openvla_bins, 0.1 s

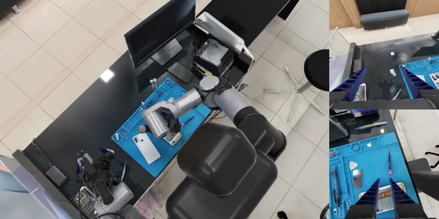R 65 61 1311, 41 -2 91, 58 78 -24, 31. L -314 197 1081, -53 -43 73, 78 -59 21, 103. Camera 1313, 0 -31 -95

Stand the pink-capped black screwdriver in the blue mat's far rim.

131 129 128 128 128 128 74 128 128 128 128 128 128 255
